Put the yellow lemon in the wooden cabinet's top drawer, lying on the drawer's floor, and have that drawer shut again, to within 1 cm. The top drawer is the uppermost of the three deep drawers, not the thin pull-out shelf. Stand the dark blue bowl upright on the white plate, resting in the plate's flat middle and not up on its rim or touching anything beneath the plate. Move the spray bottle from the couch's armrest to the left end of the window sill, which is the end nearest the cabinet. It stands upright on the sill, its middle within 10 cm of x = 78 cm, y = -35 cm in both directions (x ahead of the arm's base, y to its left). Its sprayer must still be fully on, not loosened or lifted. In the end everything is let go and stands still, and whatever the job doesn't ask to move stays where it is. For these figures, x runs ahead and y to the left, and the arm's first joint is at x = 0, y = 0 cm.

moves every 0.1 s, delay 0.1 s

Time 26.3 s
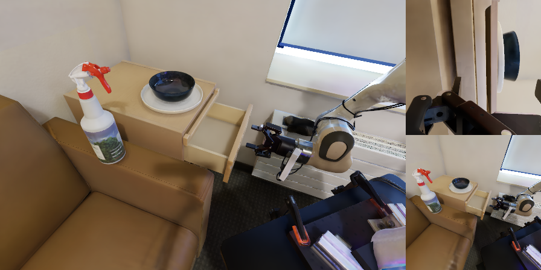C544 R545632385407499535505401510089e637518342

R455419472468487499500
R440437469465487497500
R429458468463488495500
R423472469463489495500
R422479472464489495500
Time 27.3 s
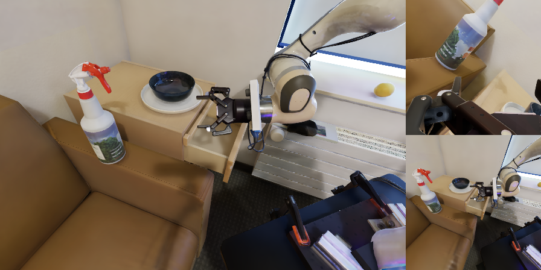C544 R490597369400509499494442581089e608488343

R420487489465492496500
R419488490465492497500
R426492491467493497500
R433495494470494498500
R450499498476496498500
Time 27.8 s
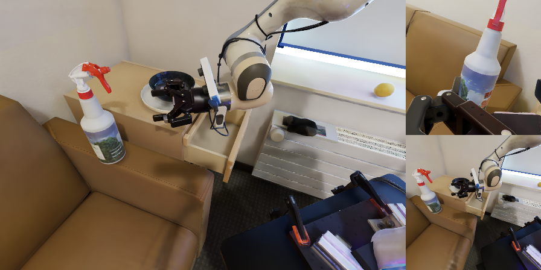C544 R459588363402506483482481596089e590491344

R463502501482497498500
R480505505488499498500
R492506507493500498500
R499505506496501498500
R501504505498501498500
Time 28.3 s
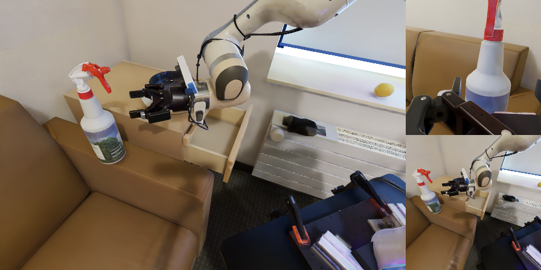C544 R447587362403502478478498597089e583497346

R502504503
R502503503
R502503502
R502502501
R502501501
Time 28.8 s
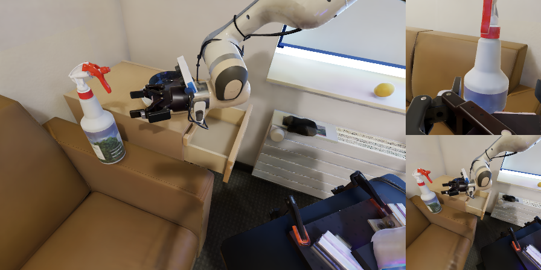C544 R447588362402503478478500598089e582497346

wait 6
R490499495
R479498491
R462497485
R447497482
R441499484
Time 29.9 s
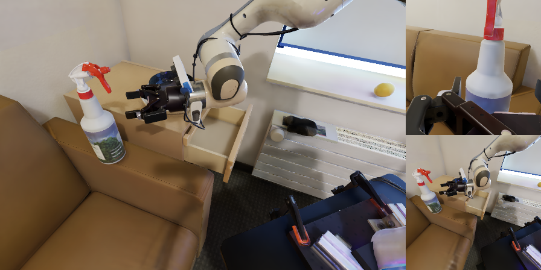C544 R443587360403504477477500597089e580498345

R440501487
R450503494
R460504499498503501500
R475504504498503501500
R486503507498504501500
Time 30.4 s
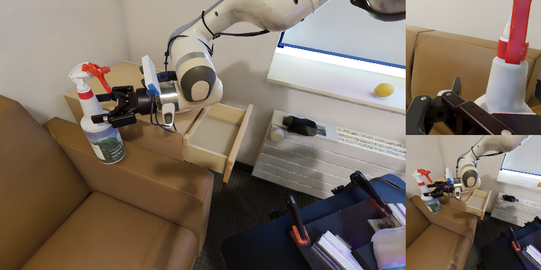C544 R425587354403505475475499597089e569502343

R492503508498504501500
R495502507498503501500
R495501505499503501500
R495501503
R496501502499502501460
